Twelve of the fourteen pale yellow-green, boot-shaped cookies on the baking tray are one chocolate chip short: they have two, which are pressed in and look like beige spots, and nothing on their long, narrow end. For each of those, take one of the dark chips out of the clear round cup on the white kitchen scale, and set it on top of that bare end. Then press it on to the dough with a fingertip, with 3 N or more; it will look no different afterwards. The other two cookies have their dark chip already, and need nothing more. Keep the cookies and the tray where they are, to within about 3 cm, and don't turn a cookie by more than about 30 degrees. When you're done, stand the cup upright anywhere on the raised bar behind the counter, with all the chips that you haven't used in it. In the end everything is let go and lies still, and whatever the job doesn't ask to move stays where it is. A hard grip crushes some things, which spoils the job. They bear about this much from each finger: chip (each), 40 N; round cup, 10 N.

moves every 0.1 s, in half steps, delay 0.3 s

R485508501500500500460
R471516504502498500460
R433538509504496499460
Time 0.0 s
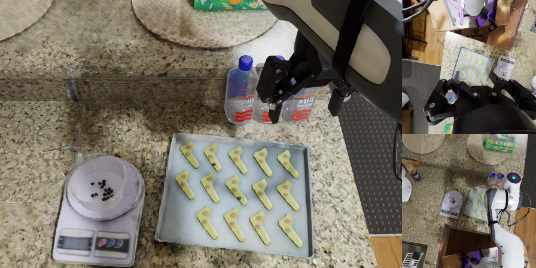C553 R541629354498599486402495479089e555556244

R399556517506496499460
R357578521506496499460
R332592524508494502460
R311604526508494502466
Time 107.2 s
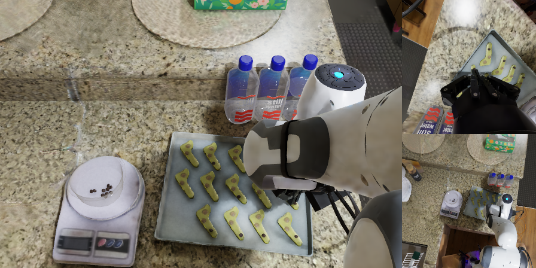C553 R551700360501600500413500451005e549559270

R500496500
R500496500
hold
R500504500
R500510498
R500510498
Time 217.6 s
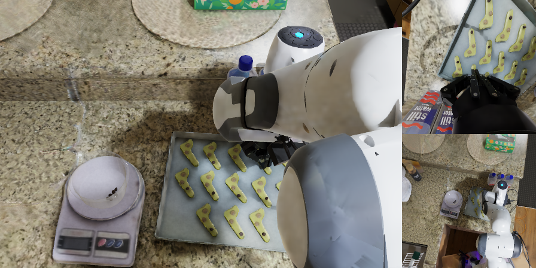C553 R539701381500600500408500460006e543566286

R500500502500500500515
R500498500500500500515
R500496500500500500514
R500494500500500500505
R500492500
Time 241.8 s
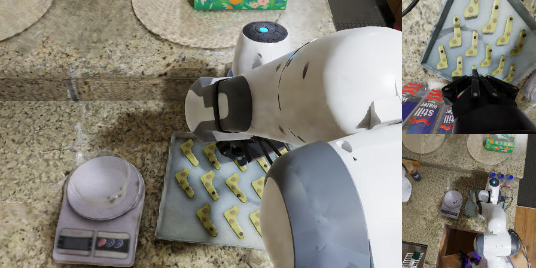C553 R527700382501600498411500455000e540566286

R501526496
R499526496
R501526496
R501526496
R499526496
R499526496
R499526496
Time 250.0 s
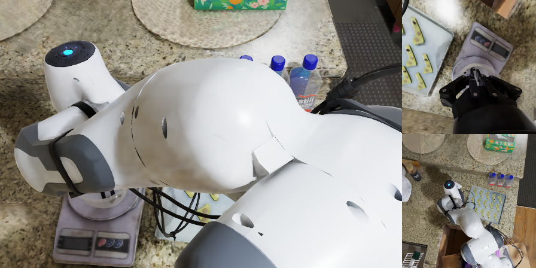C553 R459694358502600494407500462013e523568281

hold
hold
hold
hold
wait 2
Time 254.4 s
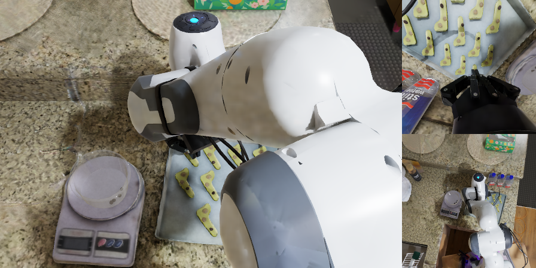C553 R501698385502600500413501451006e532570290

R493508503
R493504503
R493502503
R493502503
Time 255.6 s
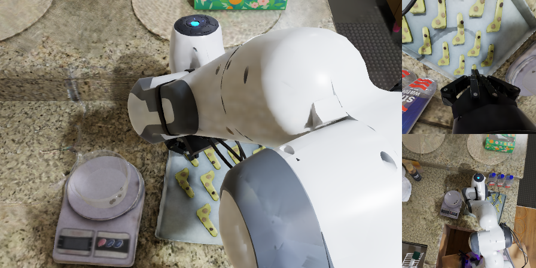C553 R500700385500600500414500449006e532570290

R498512502
R498512502
R500508502
R500504502
hold
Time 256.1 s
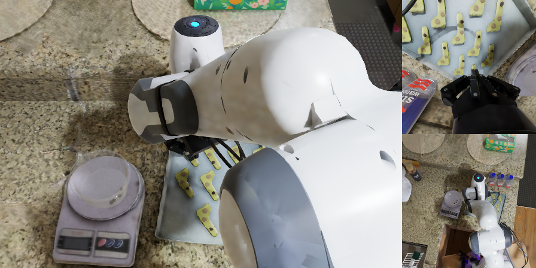C553 R500701385500600500414500449006e532571291

R500498502500500500516
R500498502500500500516
R500496502500500500514
R500494500500500500506
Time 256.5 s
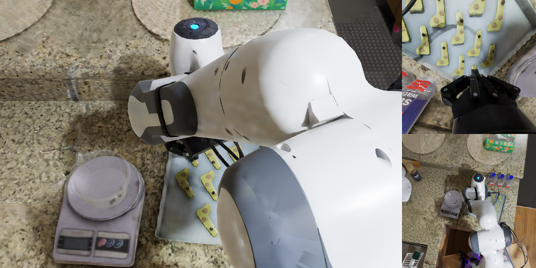C553 R500701386500600500414500449011e532571291

R500492500
R500488498
R501490496
R503492495
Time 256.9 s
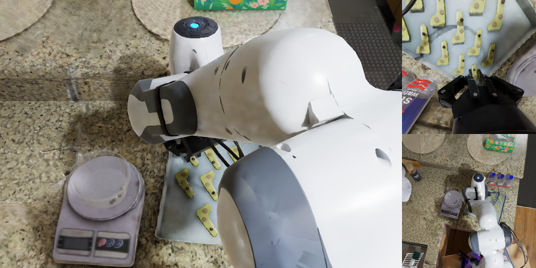C553 R500701386500600500414500449021e532571291

R503492495
R504492493
R504492493
R504494493
R504494493
R504494493
R504494493
R503494495
R503496495
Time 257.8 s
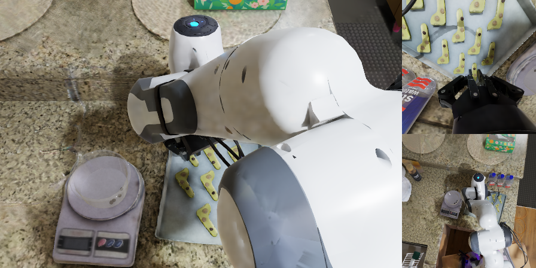C553 R500700386500600500414500449021e532571291

R503498496
hold
R500502498
R500502498
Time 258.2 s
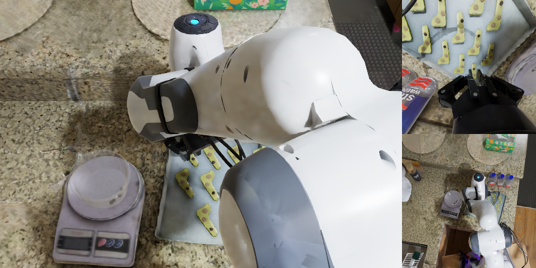C553 R500699386500600500414500449021e532570291

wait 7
R503500496500500500479
R505500495500500500479
R505502493500500500482
R507504495502500500492
R504508499
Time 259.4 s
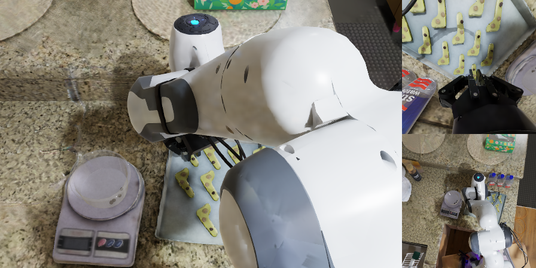C553 R500699385500600499414500449008e532570290

R502512502
R501514504
R501516506
R499520504
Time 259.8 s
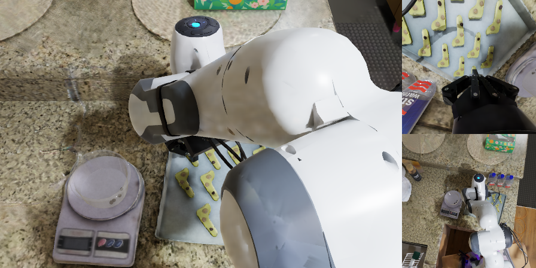C553 R501700384500600499414500450000e533570290

R500526502
R500526502
R500524502
R500524502
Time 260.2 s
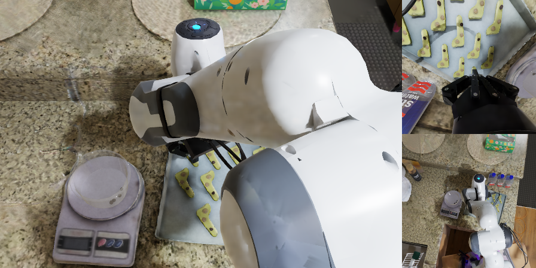C553 R501701384500600499414500450000e533570290

R500524502
R500524502
R500524502
R500524502
R500524502
R500524502
R500524502
R500524502
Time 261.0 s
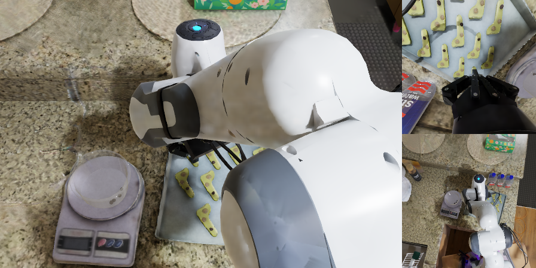C553 R501701384500600500414500450000e533570290

R500524502
R500524502
R500504502
R500484502
R500442502
R500402502
R489374492500488498500
R479360482501476496500
R451390458505448493500
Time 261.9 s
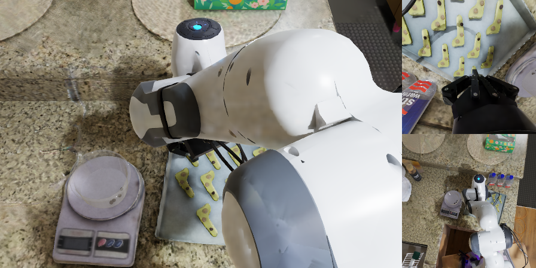C553 R501697384500600500414500449000e534568288

R427424437508424489500
R403462411511400486500
R393486393515386485500
R390494388518376489500
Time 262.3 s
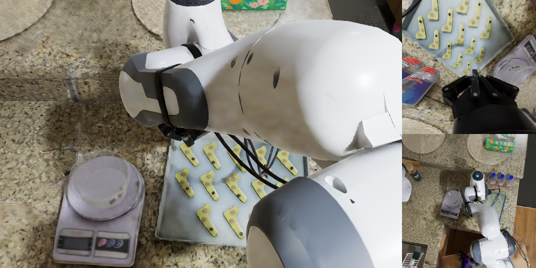C553 R495680380500600503426502433000e536563279

R390494388522372492500
R404490397521380496500
R414486408522388500500
R438484431518412502500
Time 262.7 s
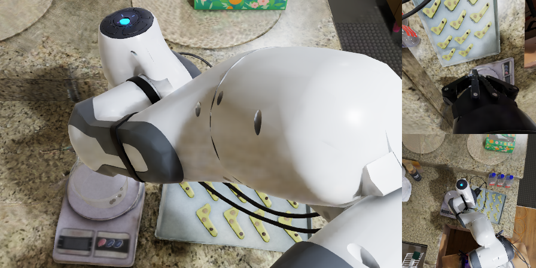C553 R474680361501599511487511401000e535560269

R457486451516432501500
R476486475510460500500
R489488492508478502500
R494488501506490501500
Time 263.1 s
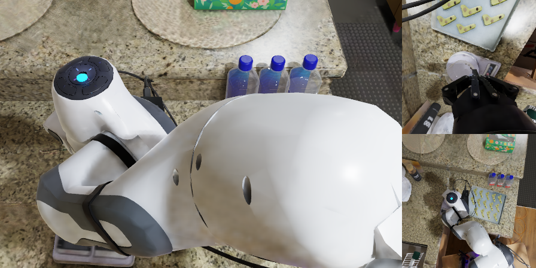C553 R464680350494598517528518406000e536558264

R495488505504494501500
R495488505
R495488505
R495488505
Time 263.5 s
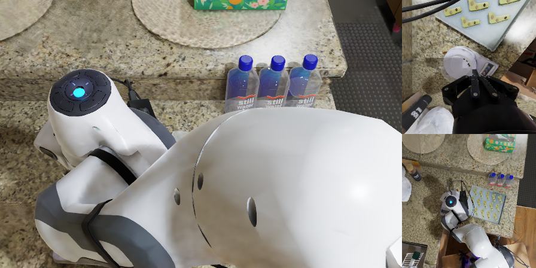C553 R463680348493598518537519409000e537558262

R495492503
R495496503
hold
hold
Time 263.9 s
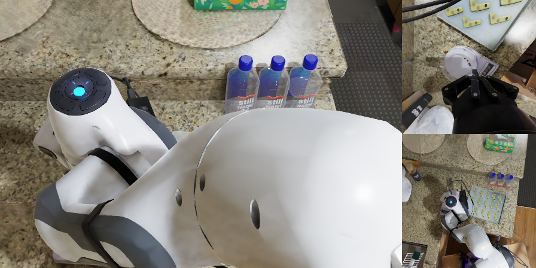C553 R463678349492598519537520409000e537558261

hold
hold
hold
R500502502500502500530
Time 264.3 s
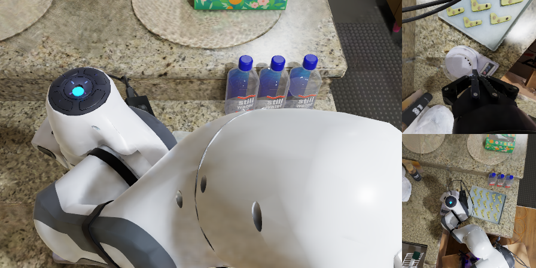C553 R462678349492598519538520410000e537558261

R498504502500502500530
R497518504500502500527
R497532505500502500518
R496550509500502500509
R496564511
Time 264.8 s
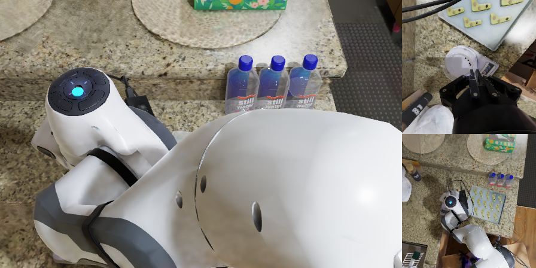C553 R462678349492598519538521410021e537558262

R496562509
R498556508
R499536506
R499520504
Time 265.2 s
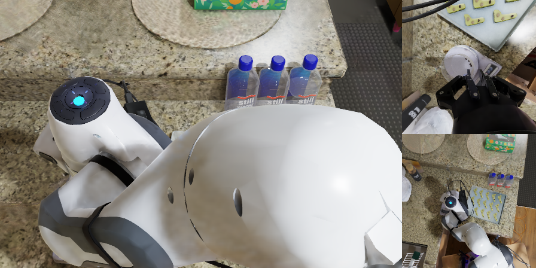C553 R462685350492598519539521410030e535559265

R499508504
R499502504
R501502504
hold
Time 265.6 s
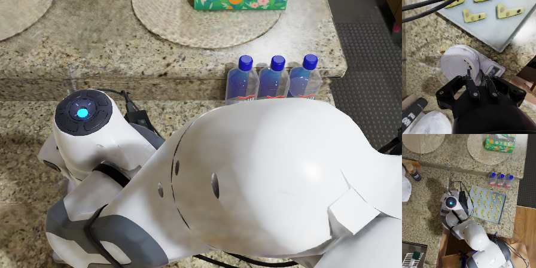C553 R461689350492598519539520410030e533560268

hold
R500502502500502502478
R500502502500502500478
R500502502502502500482
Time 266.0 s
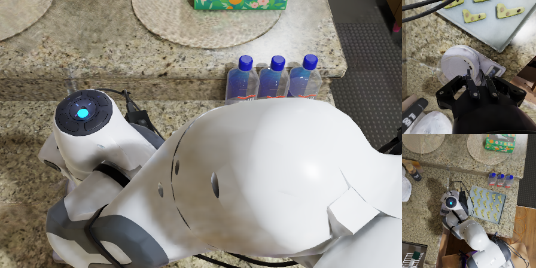C553 R462689351492598519538521410030e533560268

R500502500502500500491
R500502502511500504500
R500500502519500508500
R503502496524500511500
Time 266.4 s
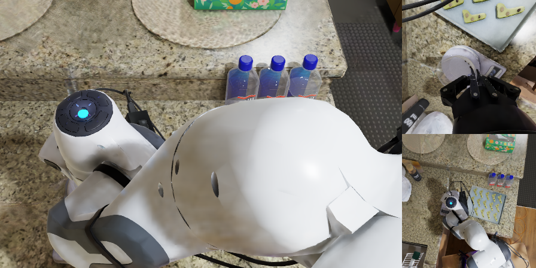C553 R461689351492598521537522410008e533560268

R506502491528500514500
R507498485522500511500
R509496484515500507500
R507488483507500504500
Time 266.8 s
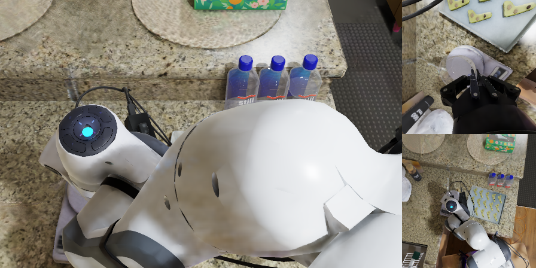C553 R460690354488594532536534413008e533560269

R507482487
R507466487
R508452489
R511446488498502500500
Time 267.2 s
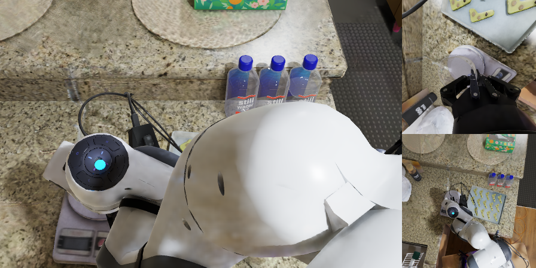C553 R460691353485592537535540415008e533560269

R513446484
R514458480489498494500
R514472478485496491500
R512484480487496491500
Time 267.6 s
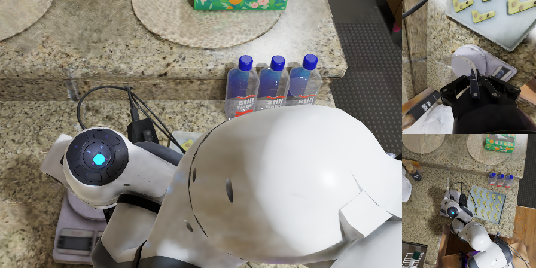C553 R459685354484591538533541415008e535559266

R507488485491496494500
R505490487495496495500
R502490488497496495500
R502490488496496497500
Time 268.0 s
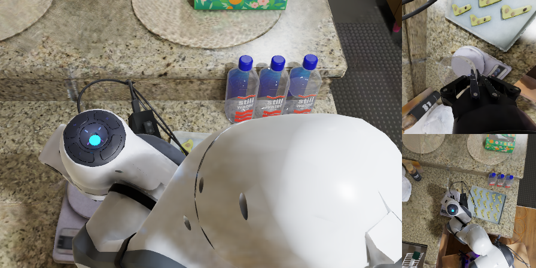C553 R461683353486593534533536413008e536558263

R502490490
R503492495
R503494496
hold
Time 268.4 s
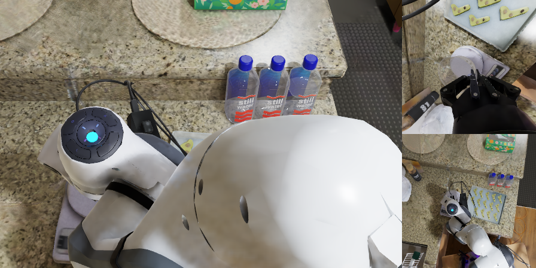C553 R461683352487594532535535413008e537558263

hold
hold
hold
hold
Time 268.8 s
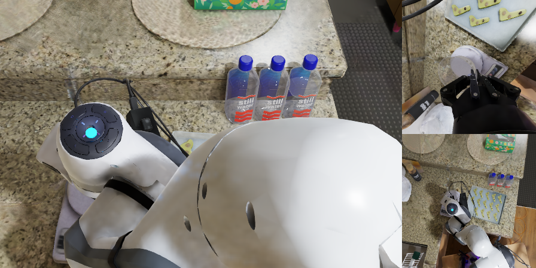C553 R461681351487594532535534413008e537558262

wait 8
R500488502
R500474502
R500446502
R500420502
R498402520
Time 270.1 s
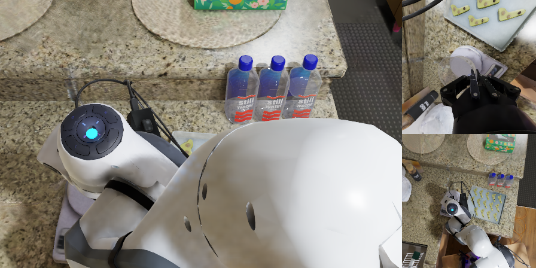C553 R461681351487594531535534413008e538557260

R497392538
R493406574
R491426604
R490458641
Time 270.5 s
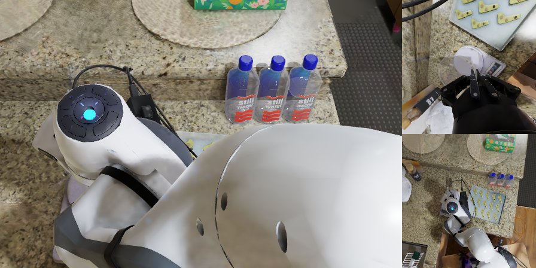C553 R461670353486594532535535413008e540557258

R487486667
R482508692497500495500
R479518710495500493500
R475520719495500495500
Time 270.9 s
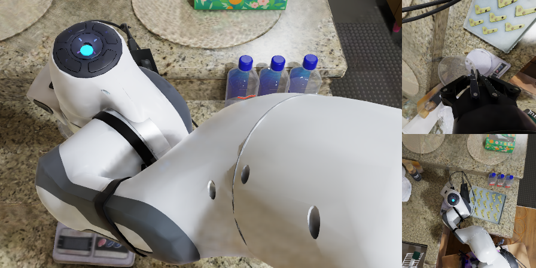C553 R461658367485593533535536413008e539558261

R474518725497500495500
R473514719
R474514713
R475512695
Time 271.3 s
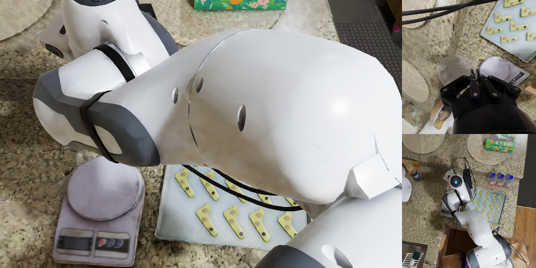C553 R460659394486594532535534413008e530565278

R477512679
R481518647496500497500
R482524621
R487534585494500499500
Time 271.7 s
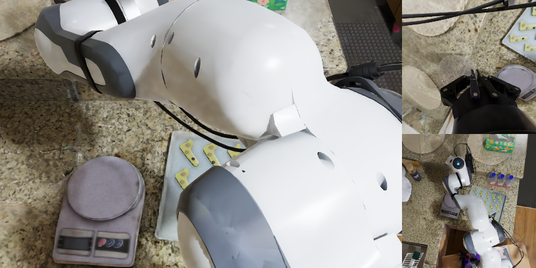C553 R457660421488594531535533413008e522580297

R490540559
R494538540494500499500
R498534528
R502526523493500496500
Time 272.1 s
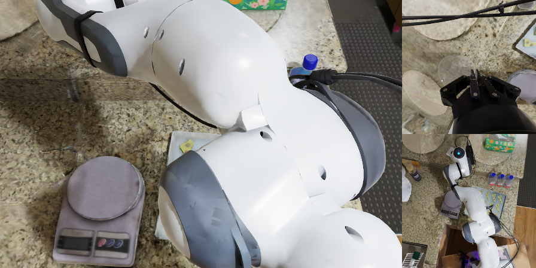C553 R456664431488595528536531412008e519591306

R504522519491500496500
R506520520491500496500
R506518522492502498500
R506516524
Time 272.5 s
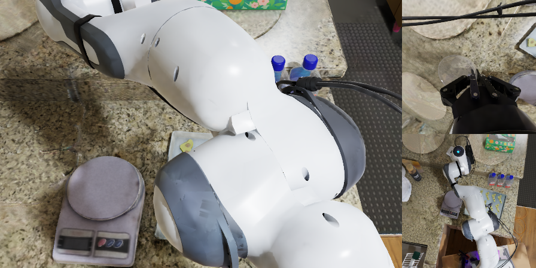C553 R455667431490596525537527411008e517596309

R506514522
R506510520
R507508518
R507508516
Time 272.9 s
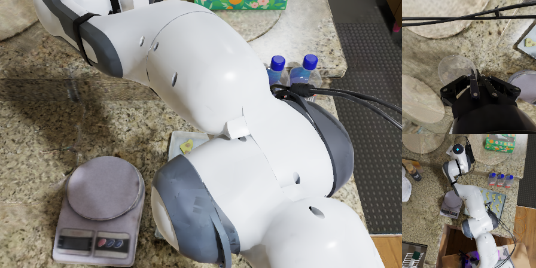C553 R455668432491597522537524410008e517600311

R509508516
R507506516
R506504513
R501500506
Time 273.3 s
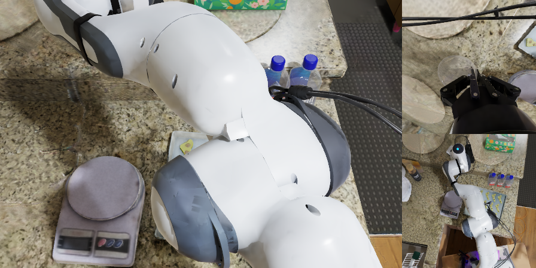C553 R455669433491597522537524410008e516602312

hold
hold
hold
hold
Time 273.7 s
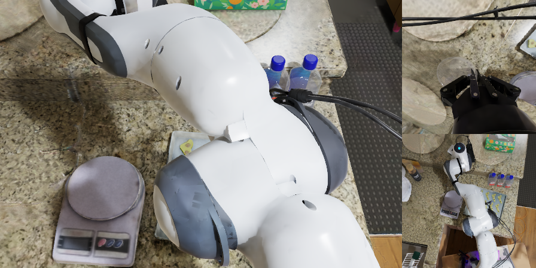C553 R456670434490597522536524410008e517604314

hold
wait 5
R502498498497500495537
R503498496493500495537
R500478498495500497534
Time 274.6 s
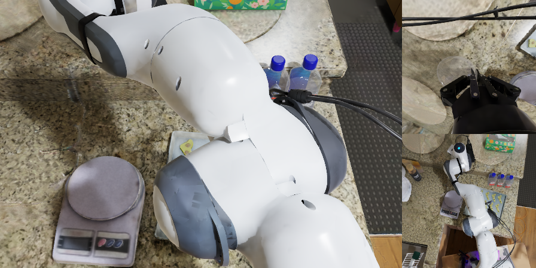C553 R455670434490597522536524410008e517605314

R500464502498500500525
R503440495502500500515
R507420485502500500507
R520414451
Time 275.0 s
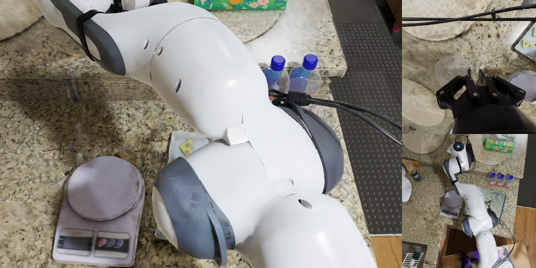C553 R456667432493598518537520409038e516605314

R532414421
R539432406
R542448400
R534474421
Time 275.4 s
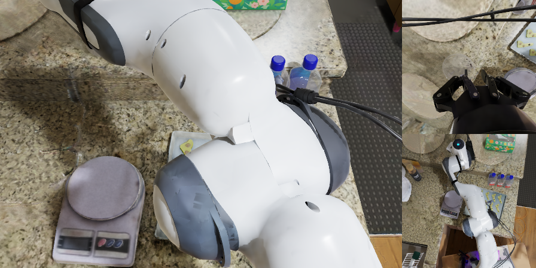C553 R457655430492598520537522410045e518598310

R525496446
R517510467
R510514482
R506512491
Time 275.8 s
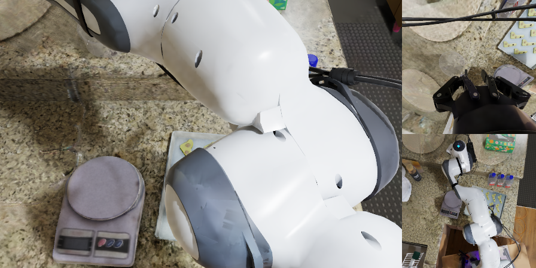C553 R461647419493598518538520410045e522584302

R503506495
R503504495
R503502495
R503500496
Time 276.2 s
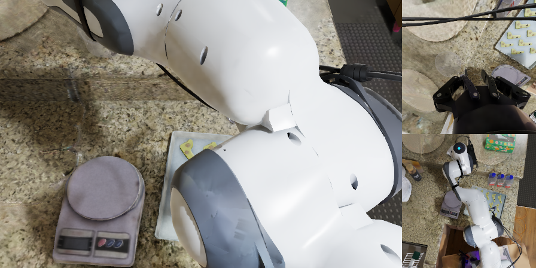C553 R462649418493598519538520410045e523582300

hold
hold
hold
R499502504
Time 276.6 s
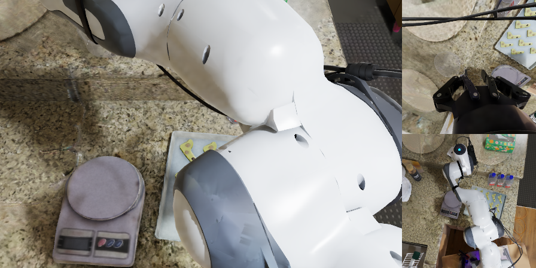C553 R462649417492598519538521410045e523580299

R497502504
R497502504
R497502504
R497502504
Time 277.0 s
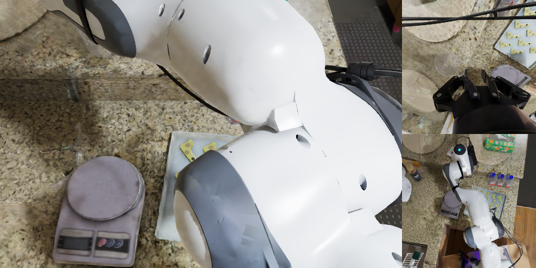C553 R463649417492598519537521409045e523580299

R497502504
R497502504
R497502504
R497502504
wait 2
R499498504
R499498504
R499496504
R499498504
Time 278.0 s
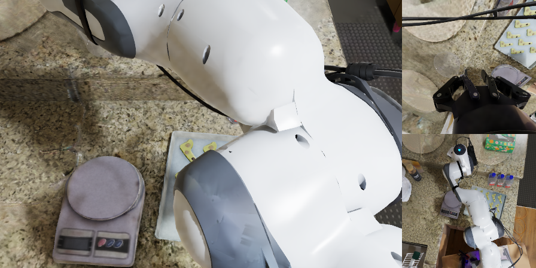C553 R462649417492598519537521409045e523580299

hold
